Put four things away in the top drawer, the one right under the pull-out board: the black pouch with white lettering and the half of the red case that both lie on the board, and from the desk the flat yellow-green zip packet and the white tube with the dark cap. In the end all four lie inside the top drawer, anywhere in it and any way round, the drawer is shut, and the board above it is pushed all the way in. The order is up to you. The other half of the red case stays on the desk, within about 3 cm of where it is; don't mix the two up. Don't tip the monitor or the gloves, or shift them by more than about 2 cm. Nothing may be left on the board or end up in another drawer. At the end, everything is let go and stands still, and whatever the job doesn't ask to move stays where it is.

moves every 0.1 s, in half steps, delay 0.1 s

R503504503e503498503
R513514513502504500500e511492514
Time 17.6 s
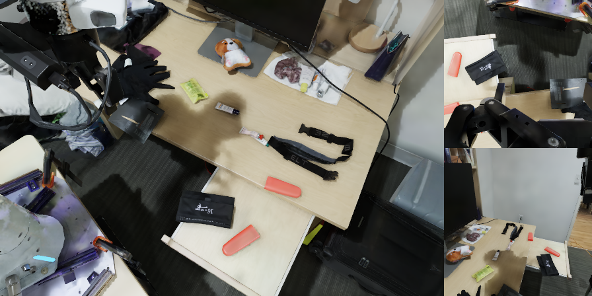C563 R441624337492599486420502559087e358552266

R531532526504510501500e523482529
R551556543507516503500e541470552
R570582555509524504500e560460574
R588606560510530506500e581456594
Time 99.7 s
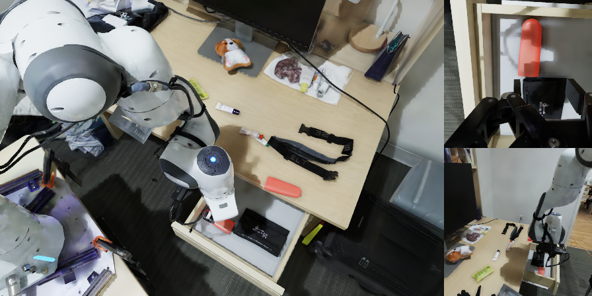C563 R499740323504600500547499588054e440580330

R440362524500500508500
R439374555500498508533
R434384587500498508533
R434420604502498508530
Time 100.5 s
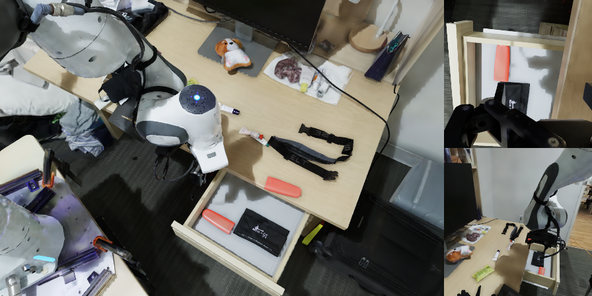C563 R489717349503600501541498591087e418563334

R471492579497500507500
R476492582496500507500
R478494583495500505500
R480498583493500506500
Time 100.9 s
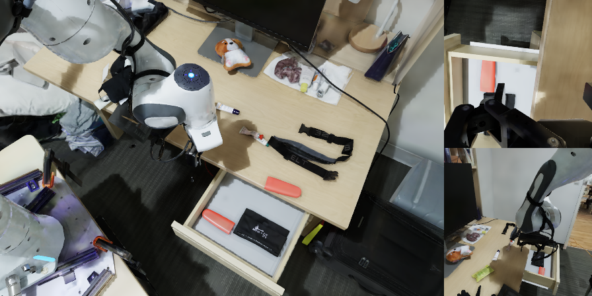C563 R486715362502600503539497592087e414563337

R480502583493498504500
R482504582493498504500
R484504580493498504500
R482504582493500504500
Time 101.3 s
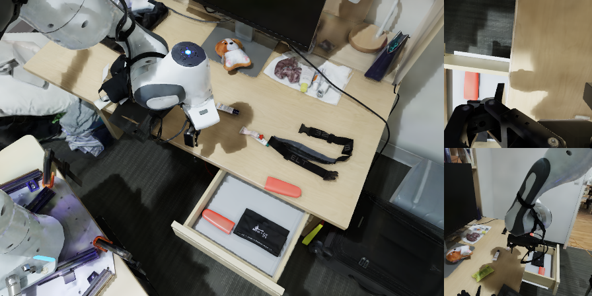C563 R484714376502600503536496593087e411565341

R483504584493500504500e476530545
R483504584491500504500e476530545
R485504586491498504500
R487502585490498502500
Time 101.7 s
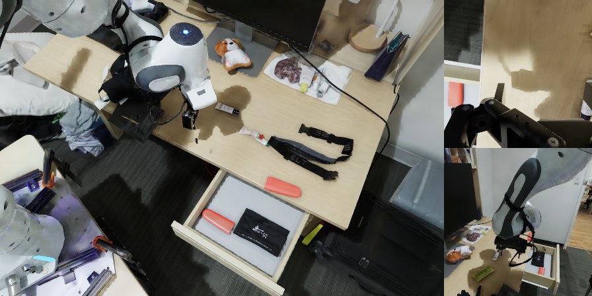C563 R481714393501600504533496594087e409569346

R490502580490500502500
R488502581490500500500
R488502581490500500500
R489502576490500500500
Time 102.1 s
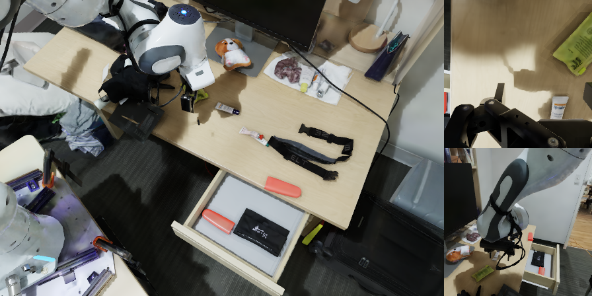C563 R479714407501600504531496595087e407573351

R492504555490500500500
R494504545490500500500
R496504536490502502500
R495502532492502502500
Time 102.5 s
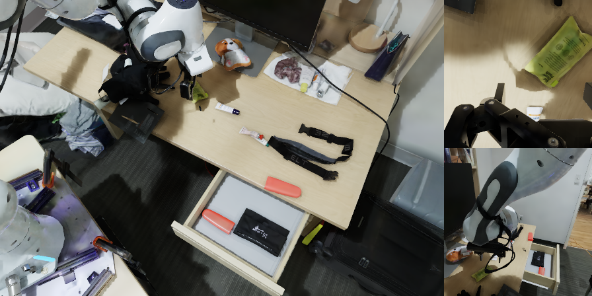C563 R478714415501600504529496596087e406576354

R494502528492502502500
R493502524492502500500
R492502518490504500500
R491502514490504500500
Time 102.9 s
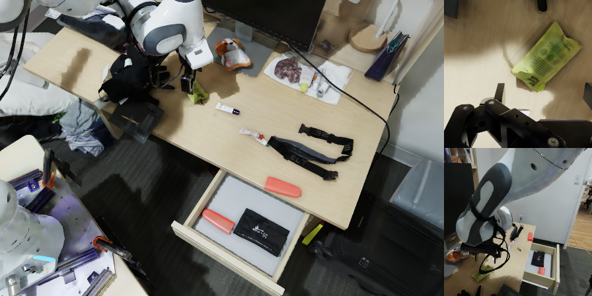C563 R478714420501600504528496596087e406578355

R491500512490504502500
R493500512490502502500
R492500510492502500500
R495500505492504500500
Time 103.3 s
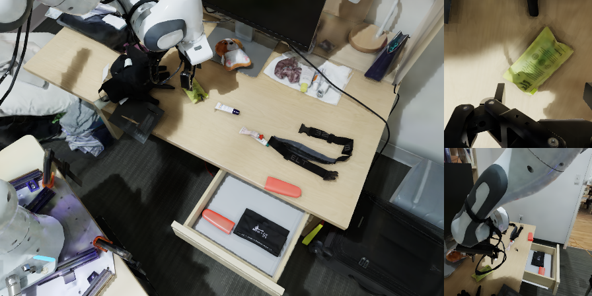C563 R478714423500600504528496596087e406580357

R493502497492504500500
R494502493490504500500
R494500491490504500500
R494500493490504502500
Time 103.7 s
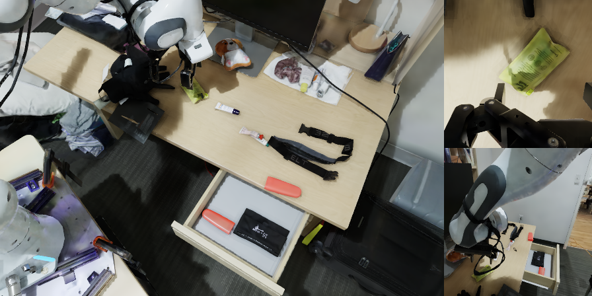C563 R477714424500600503528497596087e406580357

R494500493492504502500
R497500495494504499500
R499500494496504499500
R499500494
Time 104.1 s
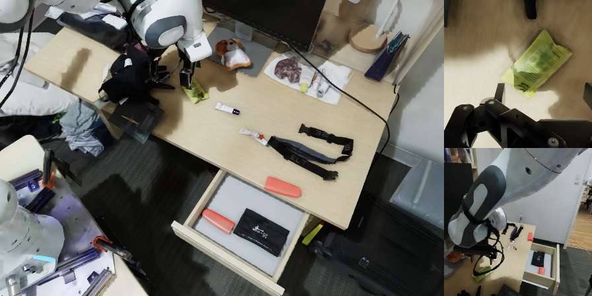C563 R477714423500600501529499596087e405580357

R501498496
hold
hold
hold
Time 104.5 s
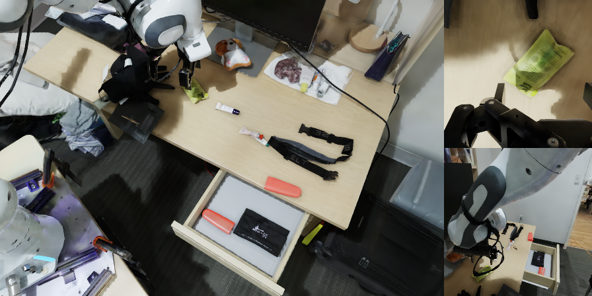C563 R477714423500600500530500595087e405581357

hold
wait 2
R498506500500514500500
R498514500500528500500
R496520501500538500500
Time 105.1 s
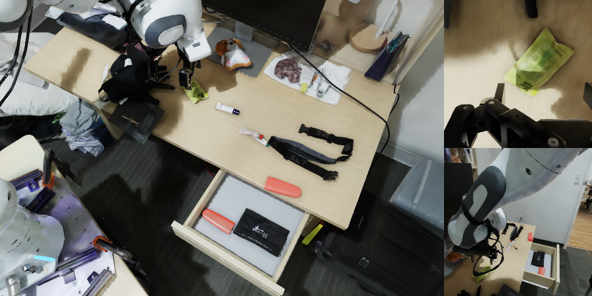C563 R477714422501600499535500594087e405581358

R497524505500544502500
R496524507502546501500
R498524509502548501500
R498524509502548501500
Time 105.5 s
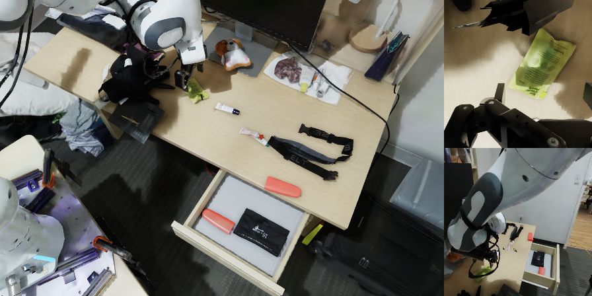C563 R476717422501600499555501584087e404583359

R498524509502548501500
R498528509502548501500
R500530508502548501500
R500552508502542501500
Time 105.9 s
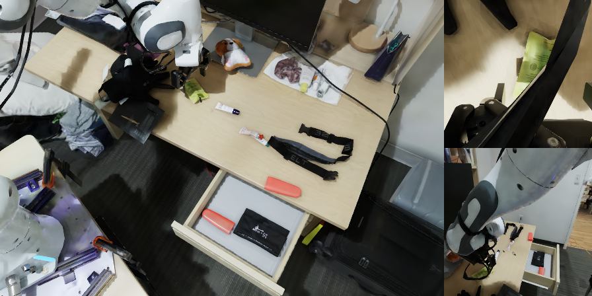C563 R476721422500600498573501568087e403587362

R500574508502536501500
R502572508502524500500
R504562509504514499500
R505542513506508499500
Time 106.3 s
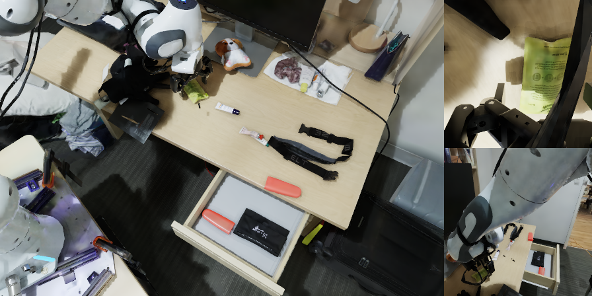C563 R476729421500600496582502558087e403592364

R504524516508506500500
R502512516508504500500
R502506516508504500500
R501504514508504500460
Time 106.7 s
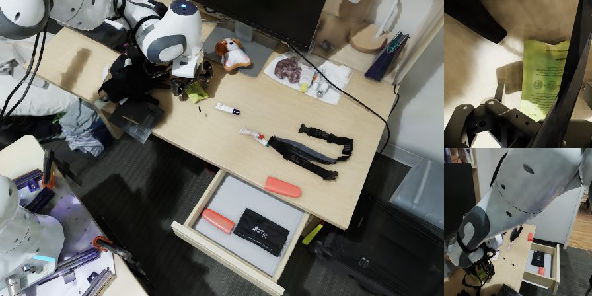C563 R476732422500600496582502557087e403595365

R501504512508504500460
R501506512508504500460
R502506508506502501460
R500506502504500501460
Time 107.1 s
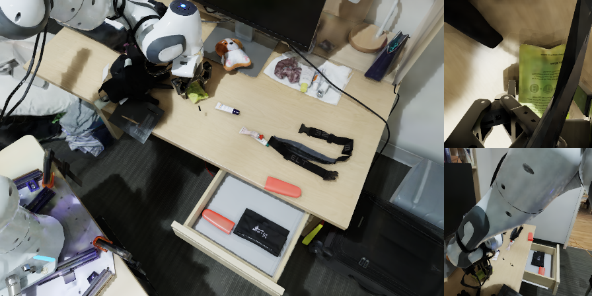C563 R477731424501600499583500556056e403595365

R495502497503500503460
R495502497503500503460
R495502495500500502460
R495502495
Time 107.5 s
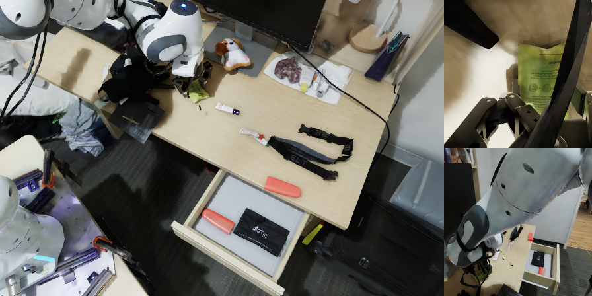C563 R477730424501600500583499556056e403593365

R495502495
R495502495
R495502495
R495454495
R495406495
R495408495
R491420490
R488448482
R487472478
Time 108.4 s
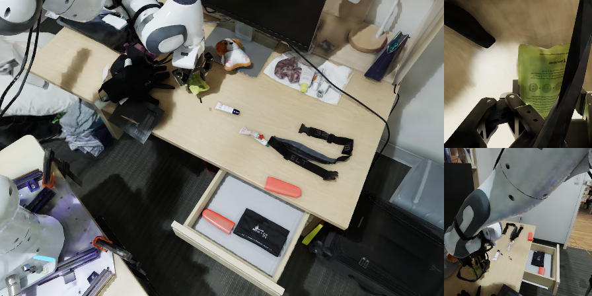C563 R477722426500600502583498555056e402589363

R489484478494498501490
R492488483
R496488491
R499490496
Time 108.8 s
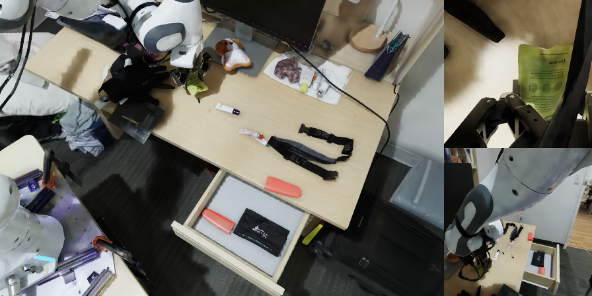C563 R476721423500600500583500556056e401587362

R502492500
R502496501
hold
hold
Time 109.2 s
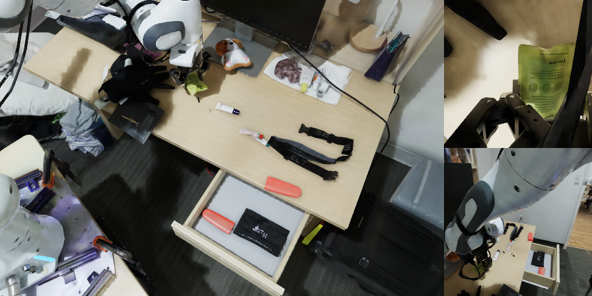C563 R476719423500600500583500556056e401586362

R500504502
R500504502
R500504502
R500504502
R500504502
R500504502
R500504502
R513502474500498498490
R522502446501494498490
R530500427501492498490
R537494413503488497490
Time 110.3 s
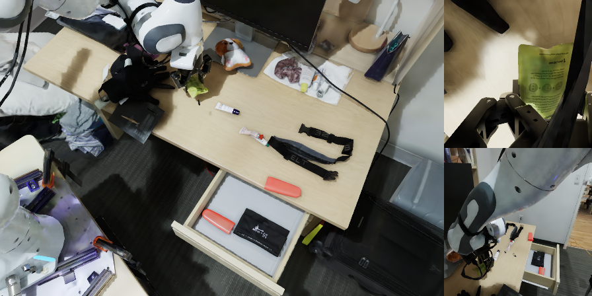C563 R478721418500600498582501557056e402585361

R538486409506488499490
R533482412508488498490
R529482413508488498490
R527482414510488498490
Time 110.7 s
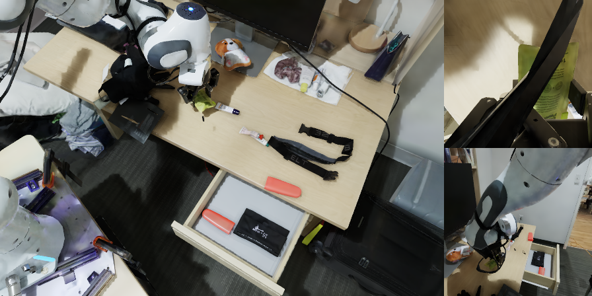C563 R484721404501600498580500560056e405582358

R524484418510488498490
R526486418510488498490
R526486418510488498490
R525488420510488498490
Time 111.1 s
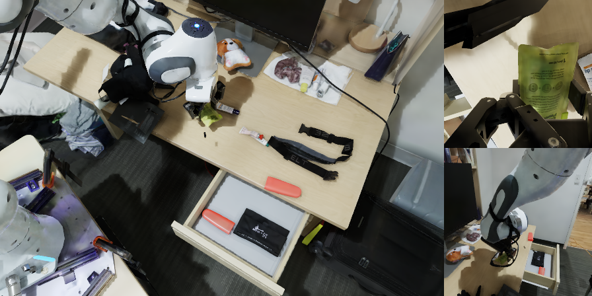C563 R489720390502600499577499564056e409577354

R526488420510488498490
R526488420510488498490
R527486422510488498490
R529486421510488498490
